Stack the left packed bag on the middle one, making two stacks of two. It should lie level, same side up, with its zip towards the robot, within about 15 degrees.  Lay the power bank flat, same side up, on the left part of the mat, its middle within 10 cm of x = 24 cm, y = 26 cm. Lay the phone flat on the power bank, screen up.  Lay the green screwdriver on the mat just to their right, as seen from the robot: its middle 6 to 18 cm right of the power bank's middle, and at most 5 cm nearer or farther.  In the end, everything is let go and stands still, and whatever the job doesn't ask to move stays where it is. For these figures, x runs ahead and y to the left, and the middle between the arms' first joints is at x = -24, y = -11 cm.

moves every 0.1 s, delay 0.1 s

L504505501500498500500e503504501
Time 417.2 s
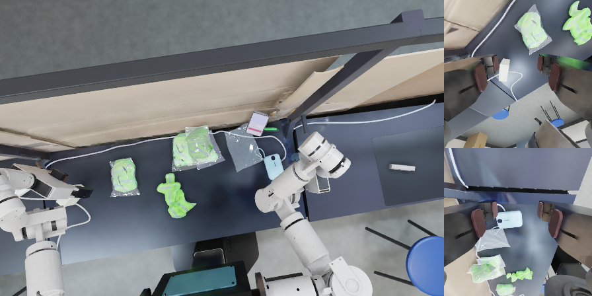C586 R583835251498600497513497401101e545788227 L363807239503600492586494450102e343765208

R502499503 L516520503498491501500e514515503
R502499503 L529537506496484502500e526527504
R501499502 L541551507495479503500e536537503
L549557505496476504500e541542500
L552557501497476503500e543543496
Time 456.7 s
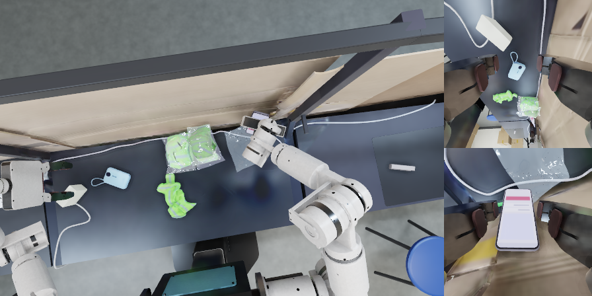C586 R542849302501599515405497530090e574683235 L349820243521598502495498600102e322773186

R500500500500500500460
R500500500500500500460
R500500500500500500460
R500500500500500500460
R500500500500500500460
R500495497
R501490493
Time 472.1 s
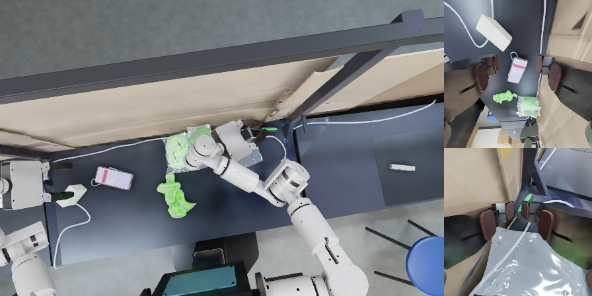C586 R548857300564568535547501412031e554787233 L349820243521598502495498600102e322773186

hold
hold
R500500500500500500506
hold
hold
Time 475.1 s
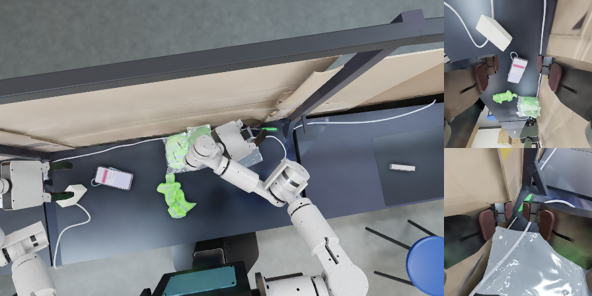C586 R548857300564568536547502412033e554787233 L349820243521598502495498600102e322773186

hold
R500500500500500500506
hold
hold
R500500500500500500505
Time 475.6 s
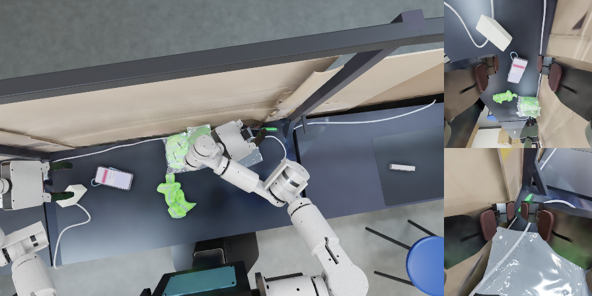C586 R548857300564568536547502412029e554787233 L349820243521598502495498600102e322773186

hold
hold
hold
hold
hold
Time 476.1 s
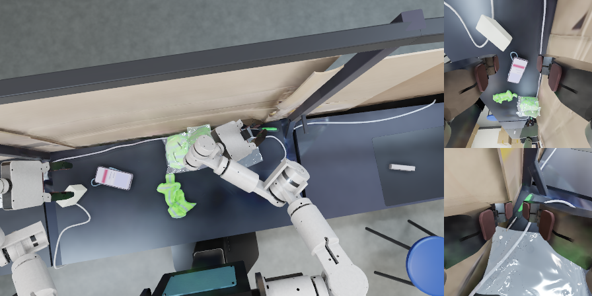C586 R548857300564568536547502412030e554787233 L349820243521598502495498600102e322773186

hold
R500500500500500500505
hold
hold
R500500500500500500506
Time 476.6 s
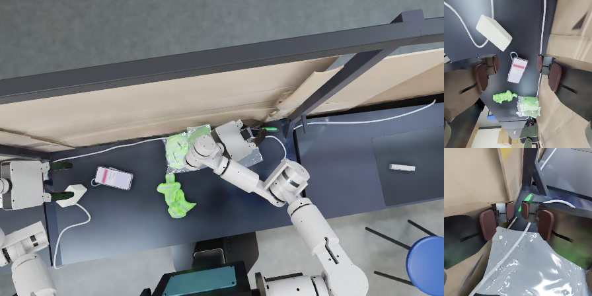C586 R548857300564568536547502412030e554787233 L349820243521598502495498600102e322773186

hold
hold
R500500500500500500507
hold
hold
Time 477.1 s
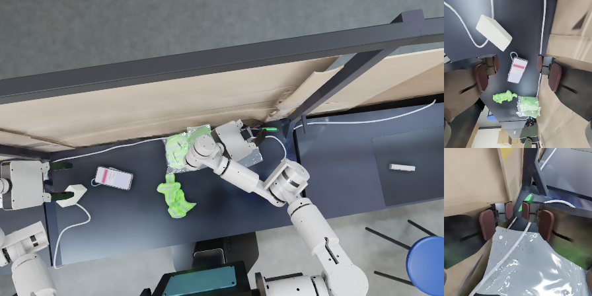C586 R548857300564568536547502412029e554787233 L349820243521598502495498600102e322773186

R500500500500500500507
hold
hold
R500500500500500500505
hold
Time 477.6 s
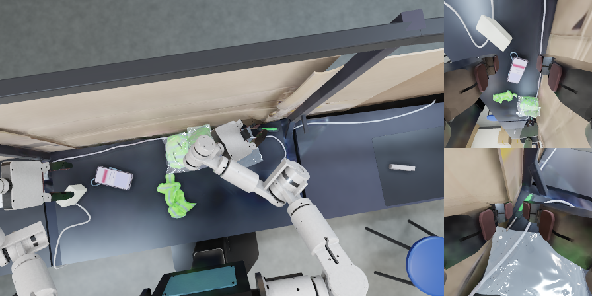C586 R548857300564568536547502412033e554787233 L349820243521598502495498600102e322773186

hold
hold
hold
hold
hold
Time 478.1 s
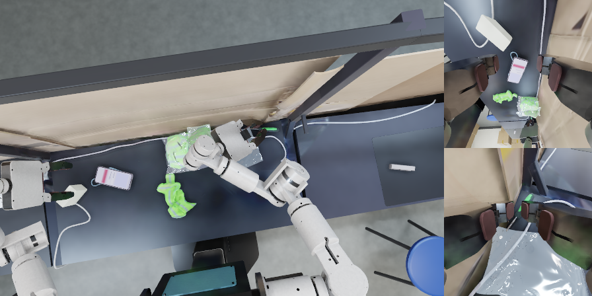C586 R548857300564568536547502412028e554787233 L349820243521598502495498600102e322773186

hold
hold
hold
R500500500500500500505
hold
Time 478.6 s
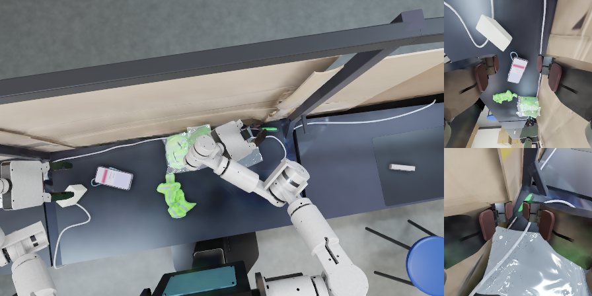C586 R548857300564568536547502412031e554787233 L349820243521598502495498600102e322773186

hold
R500500500500500500507
hold
hold
R500500500500500500506
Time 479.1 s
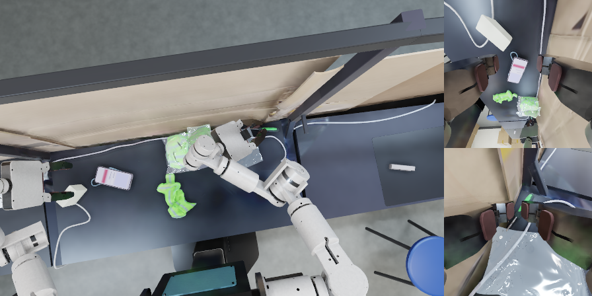C586 R548857300564568536547502412030e554787233 L349820243521598502495498600102e322773186

hold
hold
hold
hold
hold
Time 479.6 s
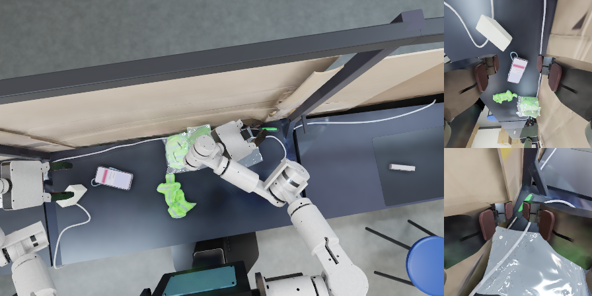C586 R548857300564568536547502412031e554787233 L349820243521598502495498600102e322773186

hold
R500500500500500500506
hold
hold
R500500500500500500507
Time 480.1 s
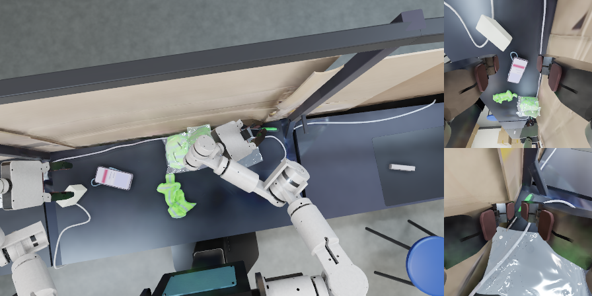C586 R548857300564568536547502412029e554787233 L349820243521598502495498600102e322773186

hold
hold
R500500500500500500506
hold
hold
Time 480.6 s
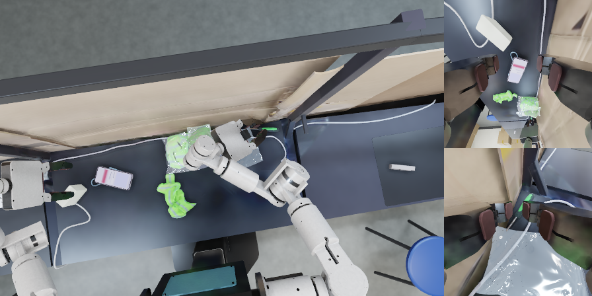C586 R548857300564568536547502412030e554787233 L349820243521598502495498600102e322773186

hold
hold
hold
hold
hold
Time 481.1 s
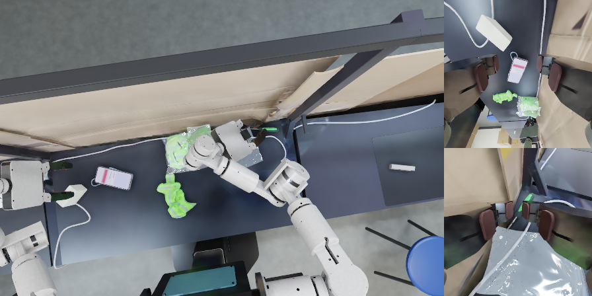C586 R548857300564568536547502412032e554787233 L349820243521598502495498600102e322773186

hold
hold
R500500500500500500505
hold
hold
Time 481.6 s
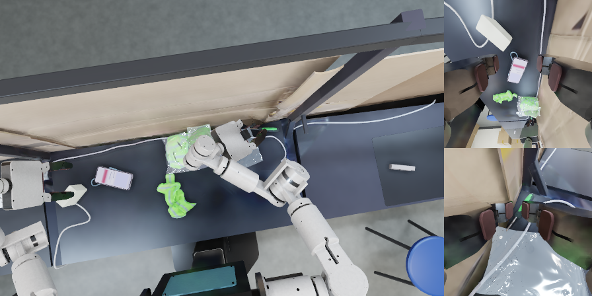C586 R548857300564568536547502412028e554787233 L349820243521598502495498600102e322773186

R500500500500500500507
hold
hold
R500505501500500500515
R501510501500500500508
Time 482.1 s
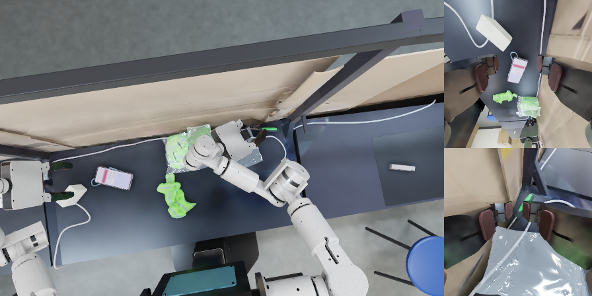C586 R548857301564568536547502412037e554787232 L349820243521598502495498600102e322773186

R501511500
R501509500
R501507500
R501506500
R502505497500500500505
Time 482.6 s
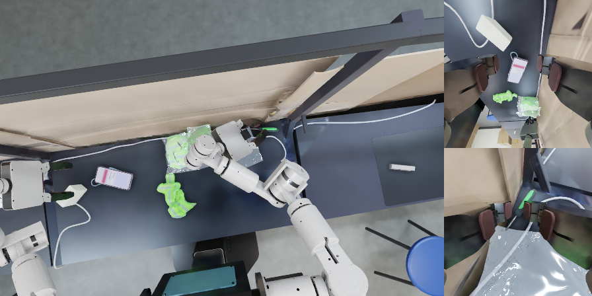C586 R549861301564568536547502412039e554788232 L349820243521598502495498600102e322773186

R504503495
R506501495
R507500496500502500500
R506501496e505497504
R506501497e507498505
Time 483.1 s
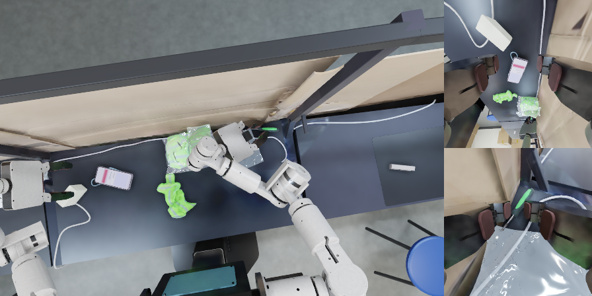C586 R550862299564568535547502412040e556790232 L349820243521598502495498600102e322773186

R507499500
R506500499
R505500499
R505500499500501500500
R505500499
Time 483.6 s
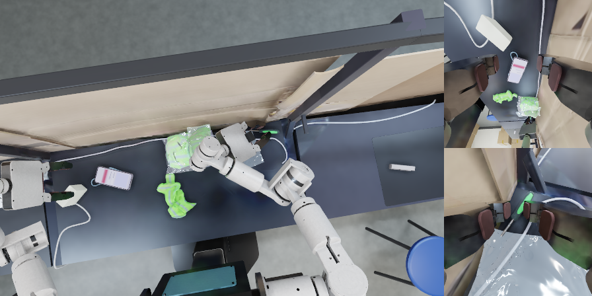C586 R553862299564568535546502411040e559790233 L349820243521598502495498600102e322773186

R503500499
R502500500
R502500500
R503500500
R503501500
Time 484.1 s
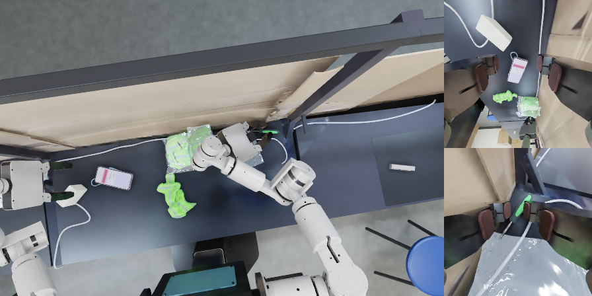C586 R555862298565568534545502411040e561790233 L349820243521598502495498600102e322773186

R503500500
R503500500
R503500500
R502500500
R502500500
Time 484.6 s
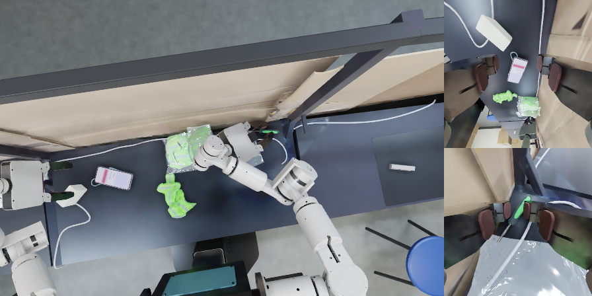C586 R556862299565568534545502411040e562791234 L349820243521598502495498600102e322773186

R503500500
R503500500500501500500
R502501500
R502500500
R502500500e503497504
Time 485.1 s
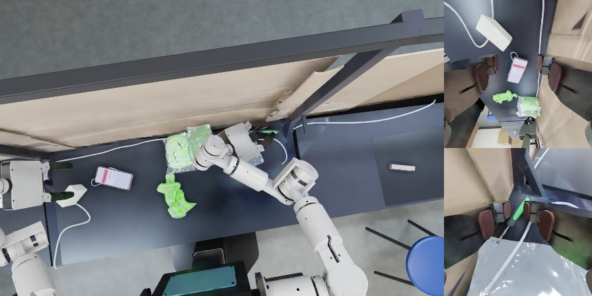C586 R557862298565568534544502410040e563791234 L349820243521598502495498600102e322773186

hold
hold
hold
hold
R500501499500500500493
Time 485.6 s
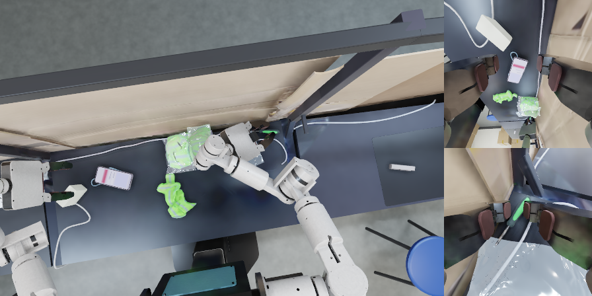C586 R558862298565568534544502410040e564790235 L349820243521598502495498600102e322773186

R500501499500500500493
R500501499500500500494
R500501499
R500501499500500500496
R500501500500500500494
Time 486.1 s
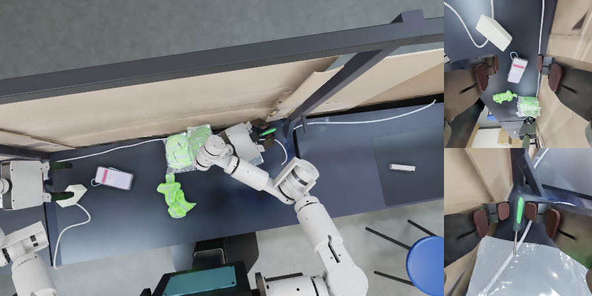C586 R558862298565568534544502410023e564790234 L349820243521598502495498600102e322773186

R500501500500500500505
hold
hold
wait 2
R501495499
R500490498
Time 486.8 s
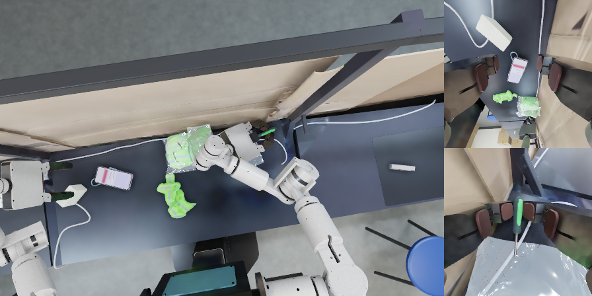C586 R558862298565568534544502410018e564791234 L349820243521598502495498600102e322773186

R501489495
R501490491
R502491490
R501494493
R501498497
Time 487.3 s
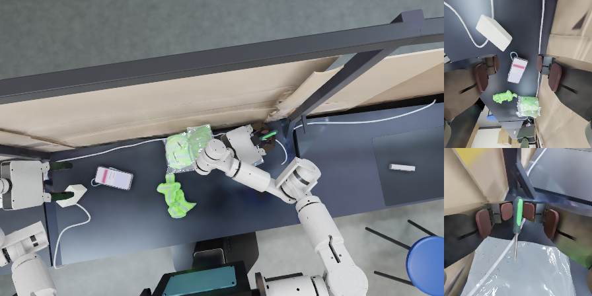C586 R558858294565568533544502410018e565790235 L349820243521598502495498600102e322773186

hold
hold
hold
R501498495500499500500
R502497489500497500500
R502497487500496500500
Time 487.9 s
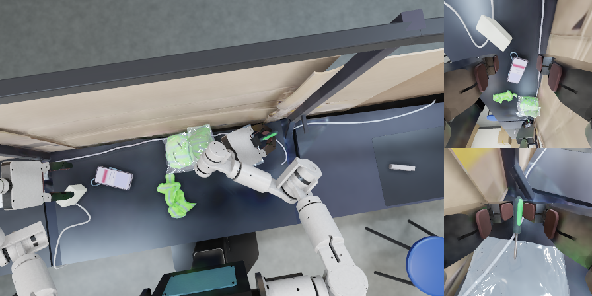C586 R559857293565568534545502411018e566791235 L349820243521598502495498600102e322773186

R502497487500496500500
R502497487500496500500
R502499491
R502499491500497500500
R502499488500495500500
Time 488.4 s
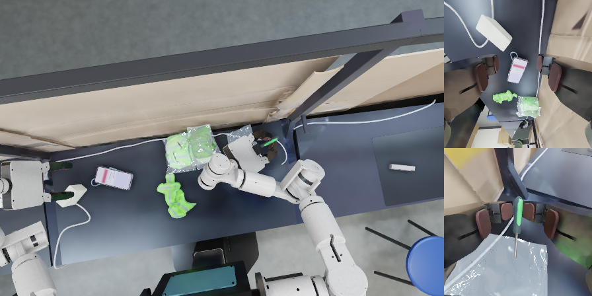C586 R560855286562568538551503414018e571794234 L349820243521598502495498600102e322773186

R503499487500494500500
R503499486500495500500
R502500486500495500500
R502500486500494500500
R503499488500495500500
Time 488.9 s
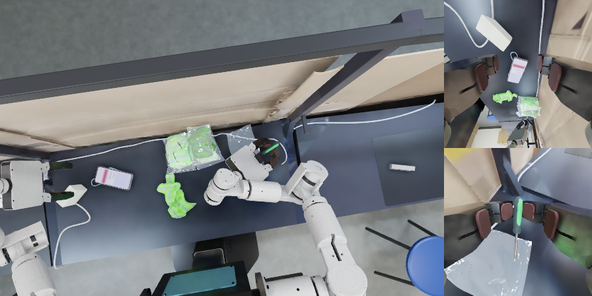C586 R561855279558568544559502419018e576797233 L349820243521598502495498600102e322773186

R501499489500495500494
R500499490500494500494
R500499490500494500500e507495505
R500499491500495500500e505493506
R500497494501495499505
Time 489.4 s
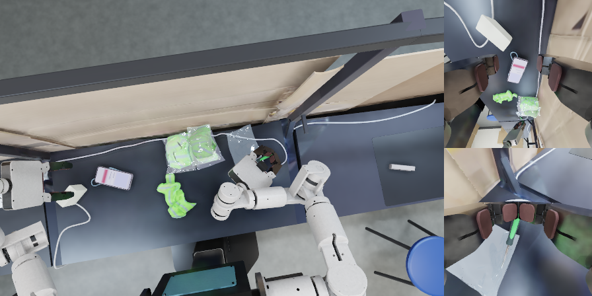C586 R561855272553569550567502426009e580797233 L349820243521598502495498600102e322773186

R500500500500500500500
R500500500500500500505
hold
hold
R500500500500500500505
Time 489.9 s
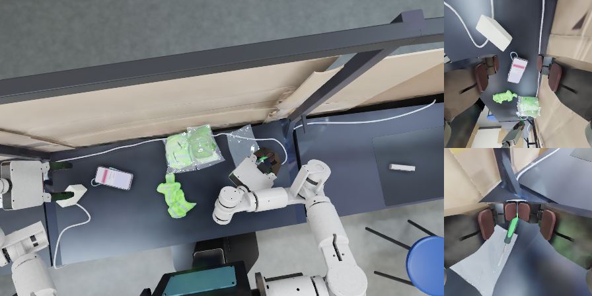C586 R561854271552568551569502428010e581797234 L349820243521598502495498600102e322773186

hold
hold
hold
hold
hold
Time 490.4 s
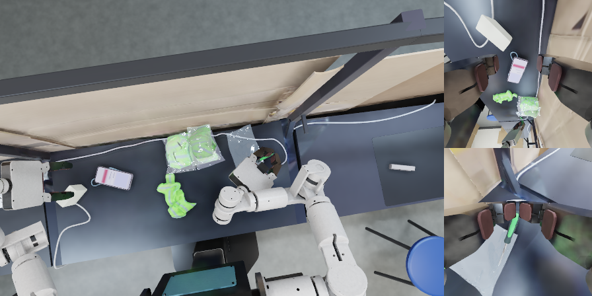C586 R561854271552568551569502428010e581797234 L349820243521598502495498600102e322773186

R500500500500500500505
hold
hold
hold
hold
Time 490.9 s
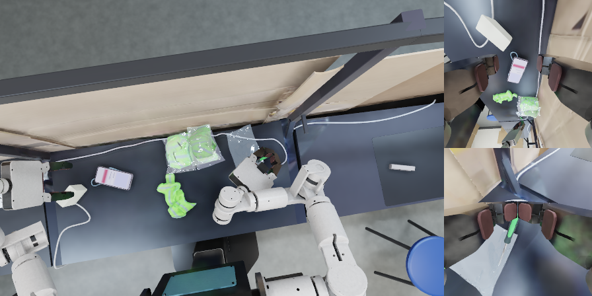C586 R561854271552568551569502428006e581797234 L349820243521598502495498600102e322773186

hold
hold
hold
hold
hold
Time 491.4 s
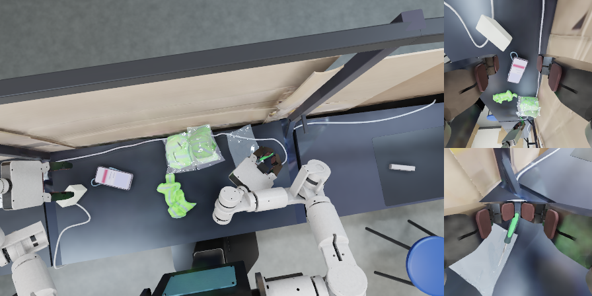C586 R561854271552568551569502428011e581797234 L349820243521598502495498600102e322773186

hold
R500500500500500500505
hold
hold
R500500500500500500505
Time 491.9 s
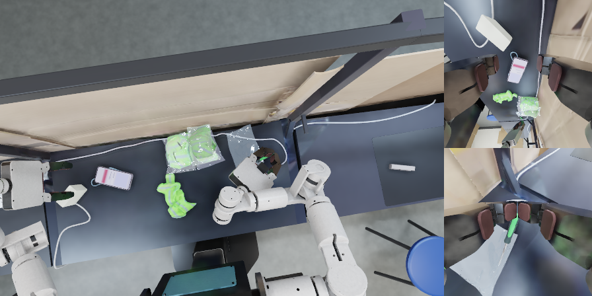C586 R561854271552568551569502428008e581797234 L349820243521598502495498600102e322773186

hold
hold
hold
hold
hold
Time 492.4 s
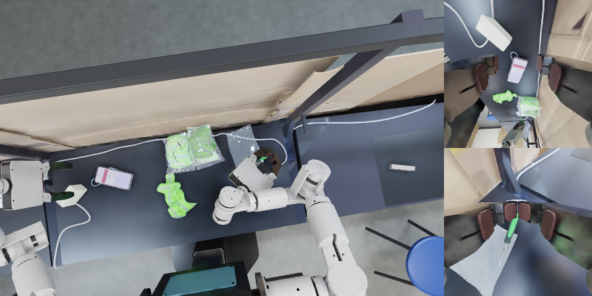C586 R561854271552568551569502428008e581797234 L349820243521598502495498600102e322773186

R500500500500500500505
hold
hold
hold
hold
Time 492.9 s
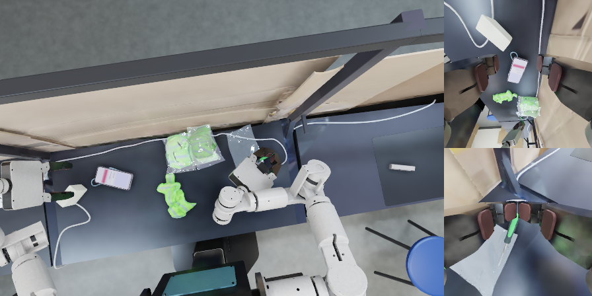C586 R561854271552568551569502428008e581797234 L349820243521598502495498600102e322773186

R500500500500500500505
hold
hold
hold
hold
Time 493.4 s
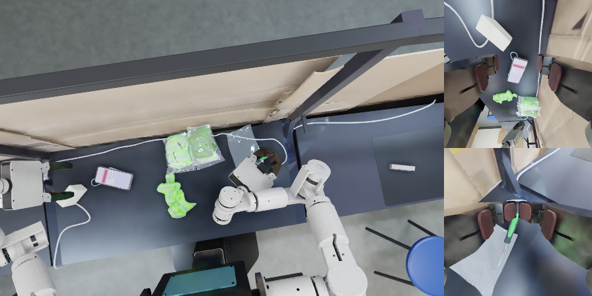C586 R561854271552568551569502428009e581797234 L349820243521598502495498600102e322773186

hold
hold
hold
hold
hold
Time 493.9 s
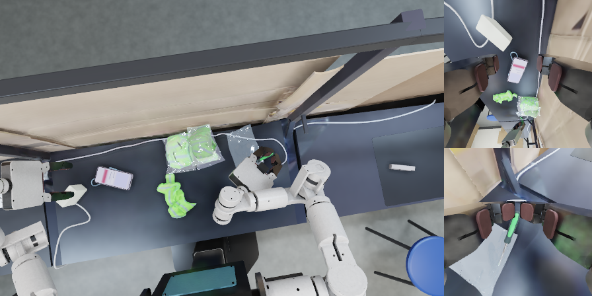C586 R561854271552568551569502428010e581797234 L349820243521598502495498600102e322773186

hold
R500500500500500500505
hold
hold
hold
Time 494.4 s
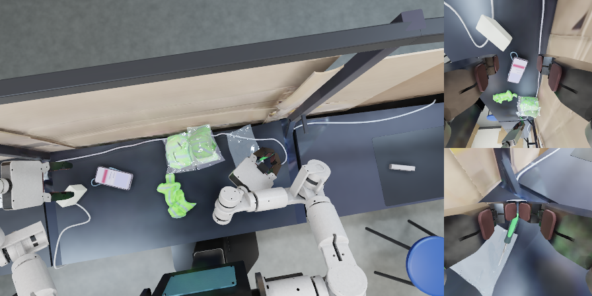C586 R561854271552568551569502428010e581797234 L349820243521598502495498600102e322773186

hold
hold
hold
hold
hold
